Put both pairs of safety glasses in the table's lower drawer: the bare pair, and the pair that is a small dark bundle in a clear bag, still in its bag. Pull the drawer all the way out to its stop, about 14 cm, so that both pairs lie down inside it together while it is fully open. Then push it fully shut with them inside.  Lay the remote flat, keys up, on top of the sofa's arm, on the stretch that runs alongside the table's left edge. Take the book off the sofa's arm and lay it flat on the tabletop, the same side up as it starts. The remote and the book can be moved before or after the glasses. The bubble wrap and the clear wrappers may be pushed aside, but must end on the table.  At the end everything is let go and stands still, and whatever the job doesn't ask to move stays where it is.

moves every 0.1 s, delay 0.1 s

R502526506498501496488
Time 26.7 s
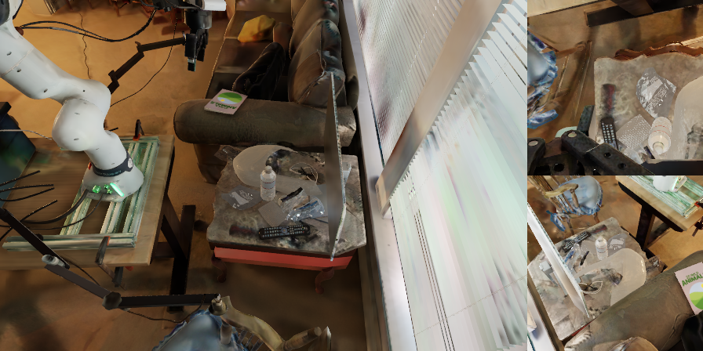C551 R450626455481596479509523597089e351564429

R504553511496502492488
R505576516494503488480
R503588517493503486489
R502589515492503484478
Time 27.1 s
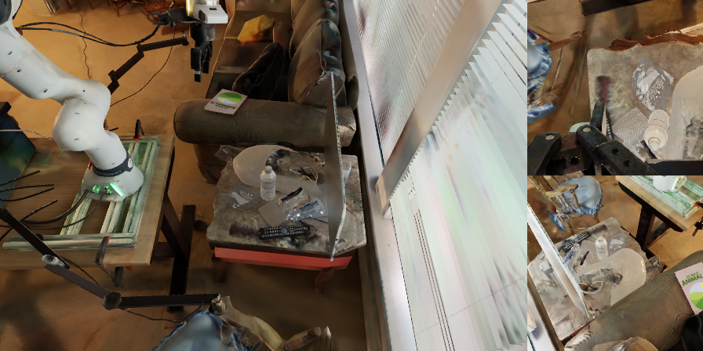C551 R453641459487596477512525596070e351564430

R502587512492503483488
R504585511491503483477
R505585512492503484487
R505586513493502486477
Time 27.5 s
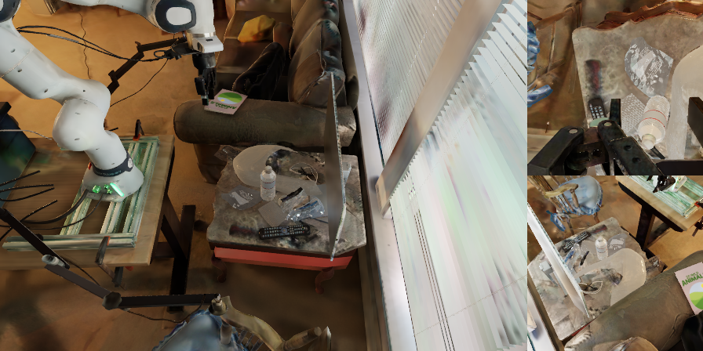C551 R453668465501595470518529594049e351564433

R506586513495501488486
R505587511498499491477
R503587512501497494485
R498588512504495498484
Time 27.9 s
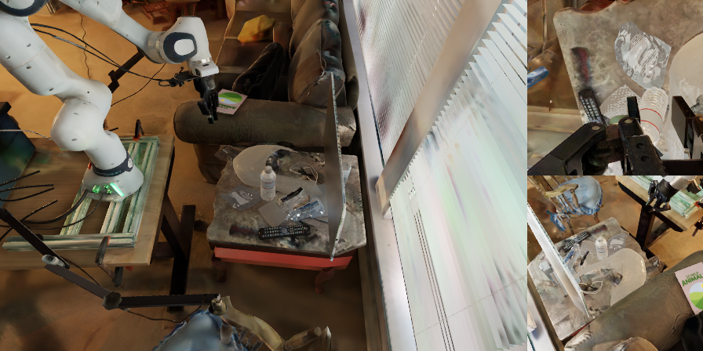C551 R454693469515592465522532592027e364563436

R494589514507493501491
R489590515510490506493
R485592516513488509500
R482593514515486513492
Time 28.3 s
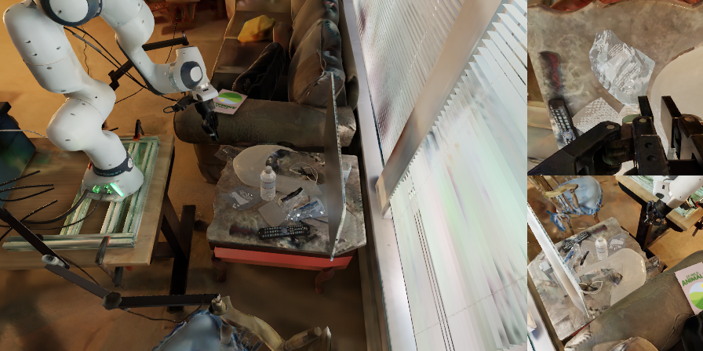C551 R452717470520593469512529595012e390566435

R481593513516484515500
R481593512516484515493
R481593513516484515500
R482592515514487511494
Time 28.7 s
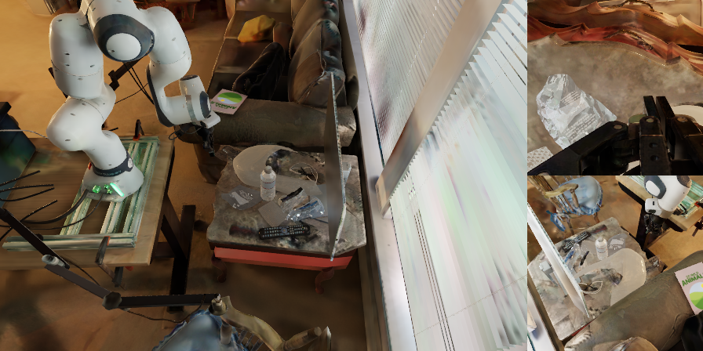C551 R446739471513598483494517598006e416577428

R484592516512490508500
R487590519508497502500
R489589520506502499500
R491587520504506495500
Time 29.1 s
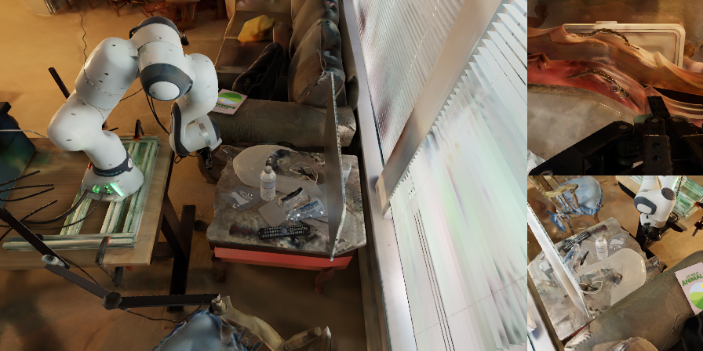C551 R439767473505600496482504598000e439603425

R493587519502509492500
R494586518501510491500
R494585520501511490500
R502574523502512488500
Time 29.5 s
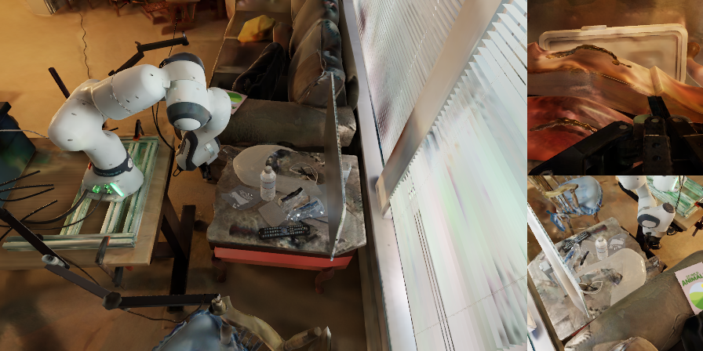C551 R436790475511599497489504599000e449627425

R511563524503513486500
R529541526504514482500
R544523526504515478500
R537509520503511483500
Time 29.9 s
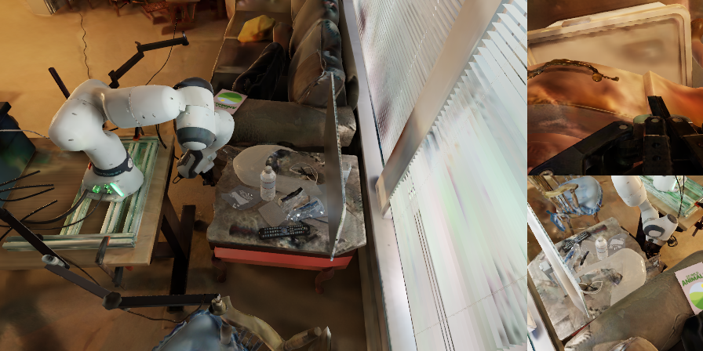C551 R438807480525597496502503600000e451646427

R524503514502507489500e499511504
R512500508502503495500e500505502
R506500504501502497500
R504501502
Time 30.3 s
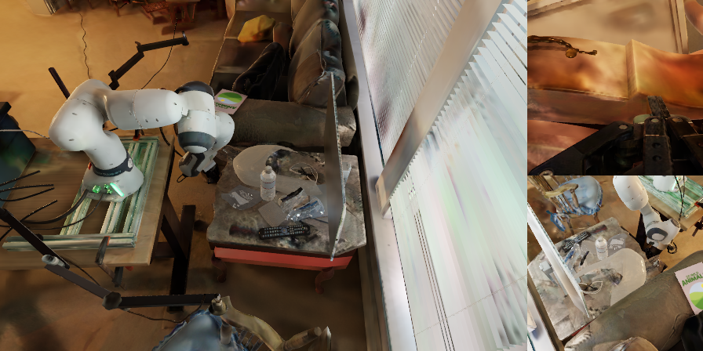C551 R445809484534594496509501600000e450650428

R504501502
R502501502
R501501502
hold
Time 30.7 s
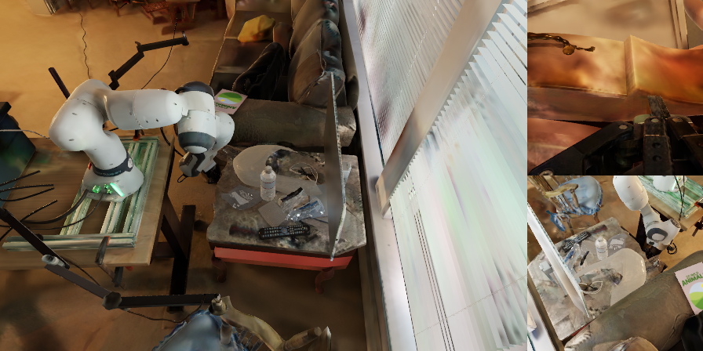C551 R446809485535594496510500599000e450650428

hold
hold
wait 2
R510500501
R520500502
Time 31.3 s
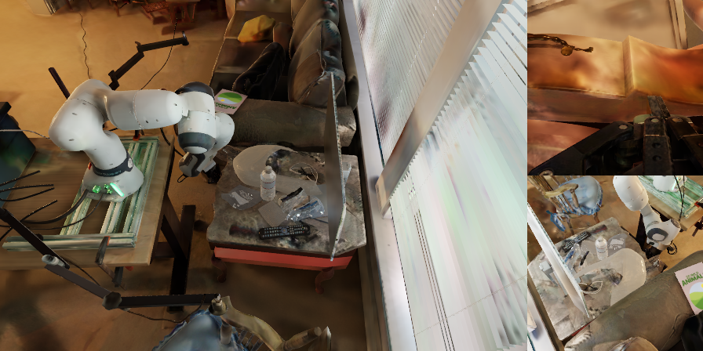C551 R446809485536593496511500599000e450651428

R525502502
R524504501
R515509500500498503500e499508494
R506513499500498504500e499512495
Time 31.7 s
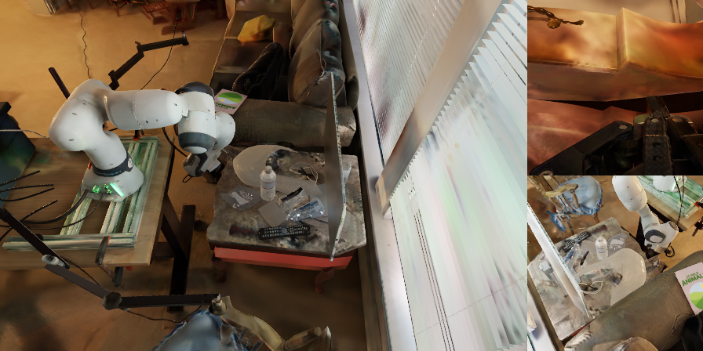C551 R453809486538592496512499599000e450651428

R505517497499498503500
R505520496499498503500
R503519496499498504500
R501518496500498504500
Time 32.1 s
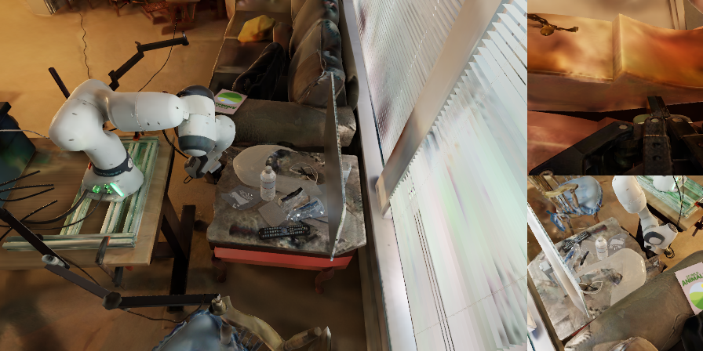C551 R453813486537593496512500599000e450654428

R489515498501498509500
R476512500501498514500
R460508502502498520500e500501502
R446507502502498525500e500500503
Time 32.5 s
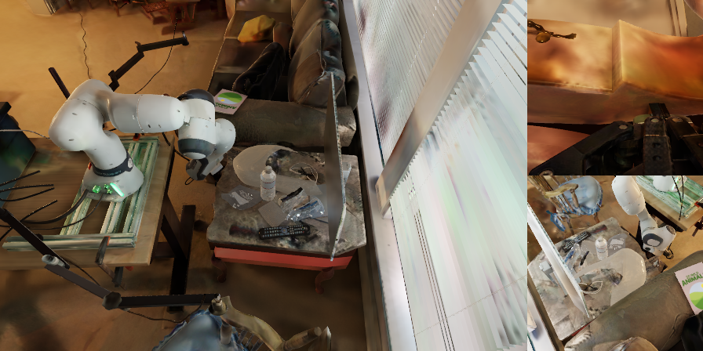C551 R453816486534594496512500599000e450657428

R447506502502498523500
R445504502502498522500
R444503502502498523500
R448502501502498521500e499500510
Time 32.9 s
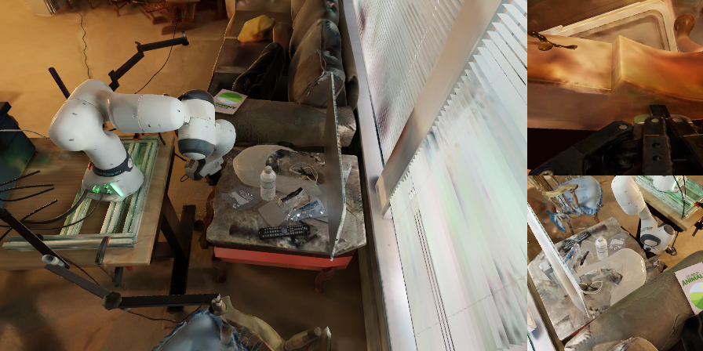C551 R441817488516599499511500599000e449657428

R449501501502498520500e499500511
R454501501502498518500
R459500501501499516500
R465499501501499514500
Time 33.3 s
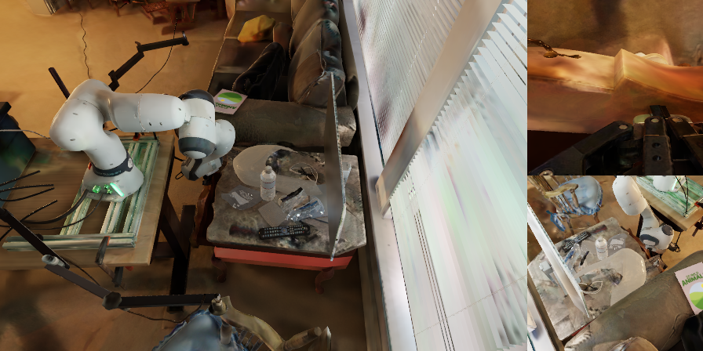C551 R429818488500600500511500599000e449658430

R469499501502499512500
R472498501502499511500e499498512
R474498500502499511500e499497514
R476498500502499510500
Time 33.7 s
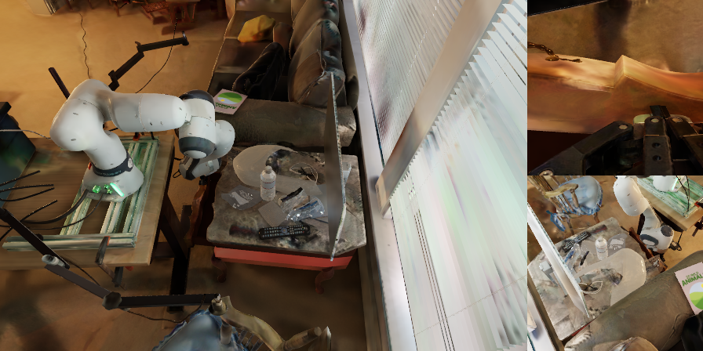C551 R424818489493600500511501599000e449659430

R479497500501498509500
R482497500502499508500
R483496500502499508500
R486496500502499507500e499496511
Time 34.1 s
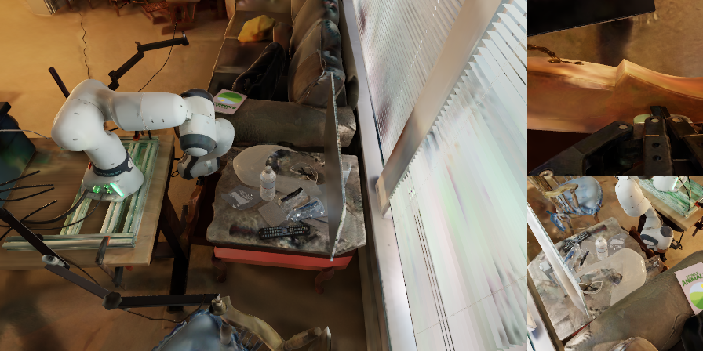C551 R419818489486599500511501599000e449659433

R488497500502499506500e500496511
R489497500501499505500
R492496500501499503500
R493496500501499503500
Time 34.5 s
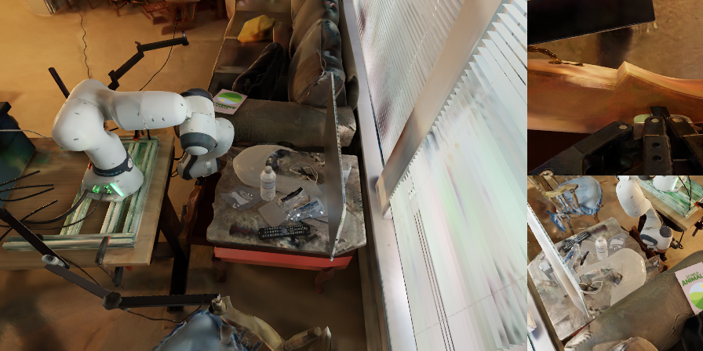C551 R418818489484599501511501599000e449659434

R493495500501499503500
R493495500501499503500
R494495500
R494496500
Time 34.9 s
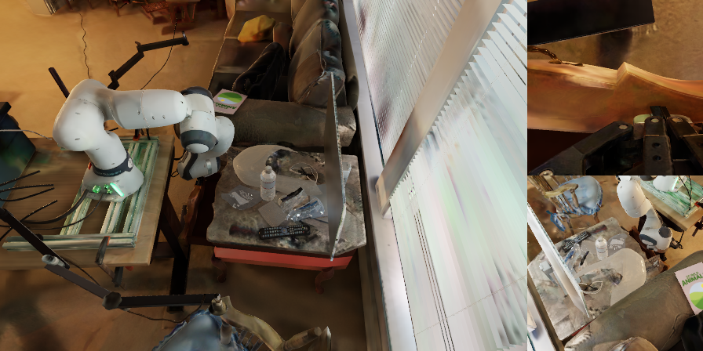C551 R418818489483598501510500599000e448659436

R494496500
R494497500
R494497500
R494497500
R502489498500500499500
R511481496500500498500
R517465489500500495500
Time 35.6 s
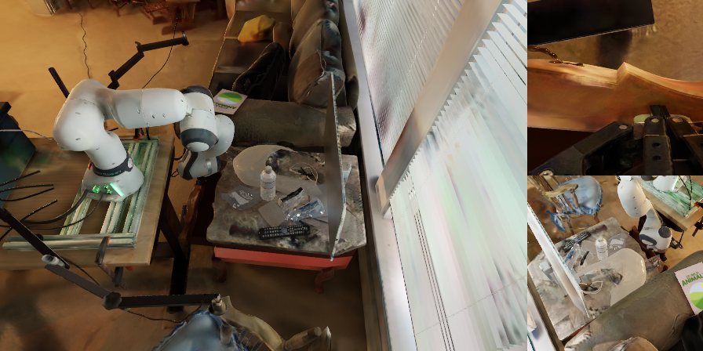C551 R418817489482598502510500600000e449657436

R524452482499501492500
R530440474498501489500
R534432469498501487500
R535425466498500486500
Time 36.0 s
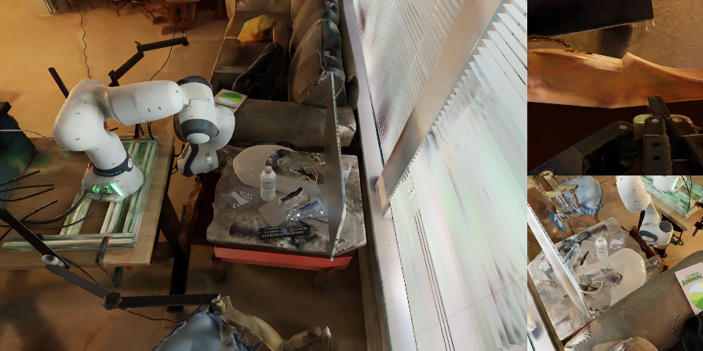C551 R420807487485599502509499600000e450646435

R535420465497499485500
R535415466497498485500
R536411467496497484500
R542412471496498484500
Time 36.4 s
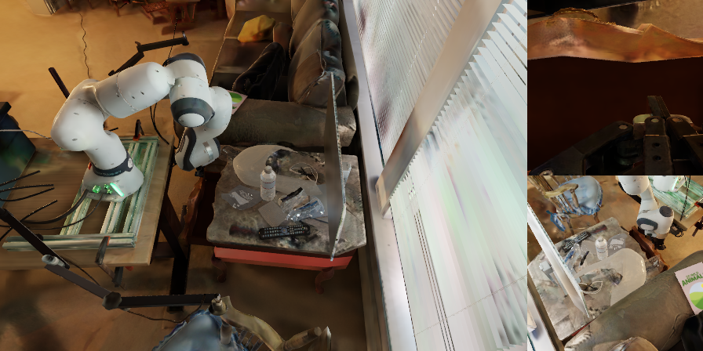C551 R426786480492600502507498600000e448624431

R548413474496499485500e456405484
R559418482495503487500e452414489
R567423488495505489500
R575431493495507491500
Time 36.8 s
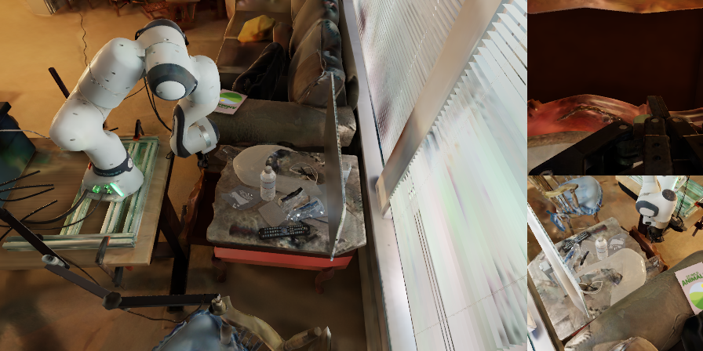C551 R437764476502600500508500600000e438601429

R578437495495507492500
R581450496496508494514
R583461494496508495500
R588478492495509495506
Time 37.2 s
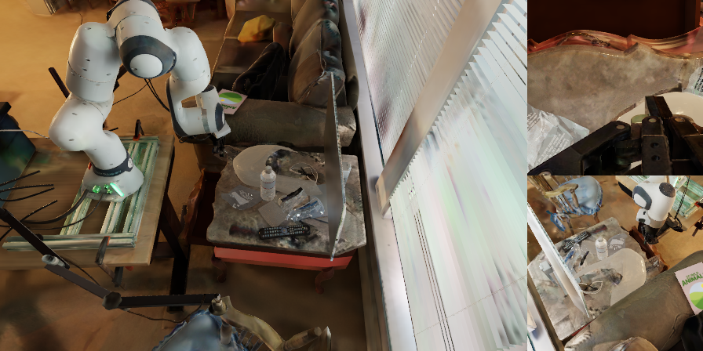C551 R457747479507600498517501599008e428587428

R592490492495510496500
R595501495496511496500
R597508498497511498506
R598514500497511499511
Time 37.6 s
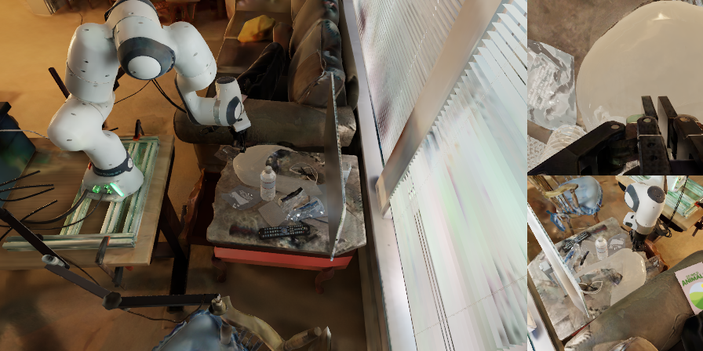C551 R482741479512599495528501596010e429588426

R599516500498512499509e538552498
R600517500498512499509e538556502
R600518500497512499506
R600518499496512499510
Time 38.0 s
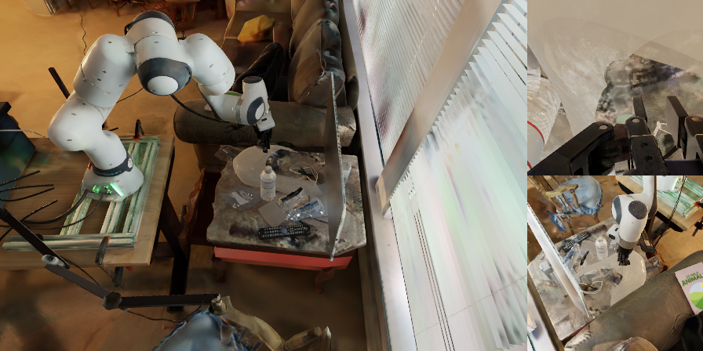C551 R508742482515599495538499592024e437599427

R601519498496513499506
R601519496496513499509
R602520494496514499505
R575519490496510500505
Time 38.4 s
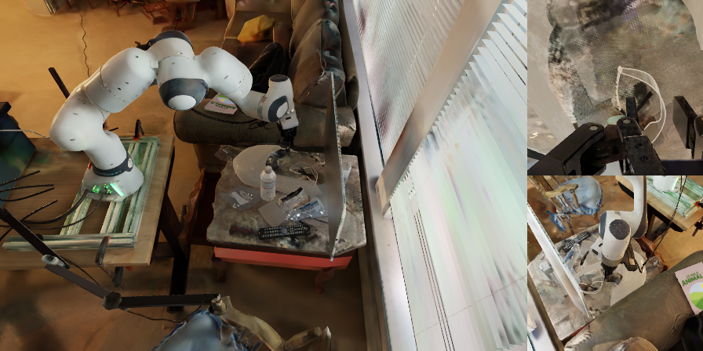C551 R534744486517598494548497587034e444613431

R549518487496507501500
R526516483496505502500
R516511479496504503500
R512506477496503503500
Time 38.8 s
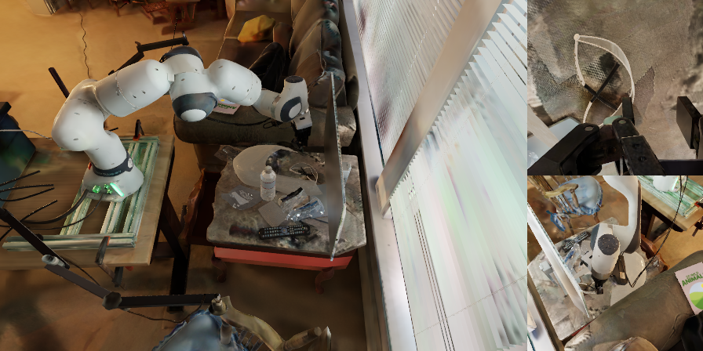C551 R547747489518598494552496585037e448625435

R510504476495503503500
R508503480496503502500
R506502485498502502500
R503501491
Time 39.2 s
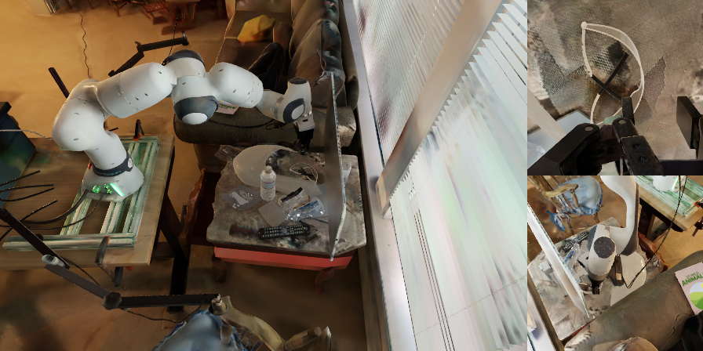C551 R549748485517598490554499584037e449628435

R501500495
hold
R498498502
R498498503
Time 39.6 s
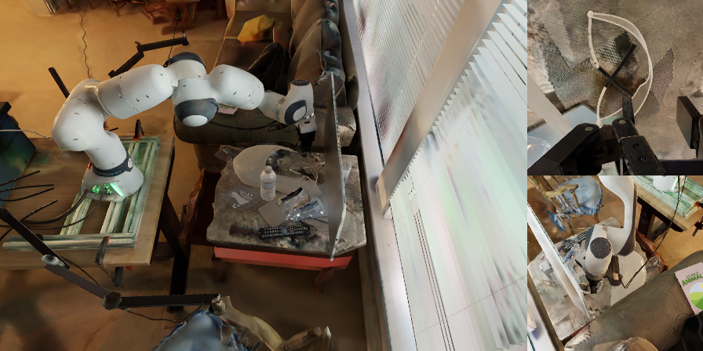C551 R550749482516598489555500584037e449629435

R498499502
hold
hold
hold
